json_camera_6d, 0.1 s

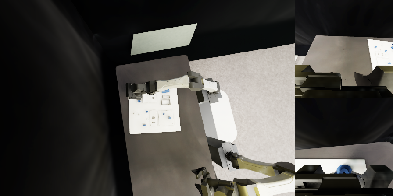R -98 -25 1040, -67 16 72, -7 -98 16, 48. L 270 450 769, -72 23 65, -19 -97 14, 73. Camera 1058, -1 -16 -99
{"right": {"position": [-0.098, -0.025, 1.040], "rotation": [-0.735, -0.062, -0.675, -0.066, -0.985, 0.162], "gripper": 0.048}, "left": {"position": [0.270, 0.450, 0.769], "rotation": [-0.666, 0.026, -0.745, -0.192, -0.972, 0.137], "gripper": 0.073}}

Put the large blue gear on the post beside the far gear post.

{"right": {"position": [-0.098, -0.025, 1.042], "rotation": [-0.737, -0.068, -0.673, -0.058, -0.985, 0.163], "gripper": 0.048}, "left": {"position": [0.270, 0.450, 0.770], "rotation": [-0.668, 0.027, -0.744, -0.192, -0.972, 0.137], "gripper": 0.073}}
